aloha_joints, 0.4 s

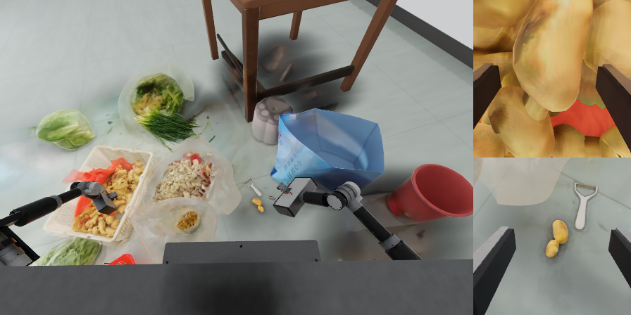R joints 104 -67 -125 -92 37 55 -19, 469 -147 286, 42 45 -79, 74 -67 1, 50. L joints -107 -61 136 -36 -49 34 50, 521 670 55, 13 5 -99, -78 -61 -13, 50. Torso joints 173. Base. Camera 145 -2 1093, 53 2 -85, -1 -100 -3
[-1.868, -1.060, 2.377, -0.635, -0.860, 0.592, 0.874, 0.61, 1.814, -1.175, -2.175, -1.613, 0.649, 0.960, -0.324, 0.61, 0.173, 0.000, 0.000, 0.000]

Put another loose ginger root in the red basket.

[-1.906, -1.109, 2.360, -0.526, -0.890, 0.566, 0.958, 0.49, 1.814, -1.175, -2.175, -1.613, 0.649, 0.960, -0.324, 0.61, 0.173, 0.000, 0.000, 0.000]
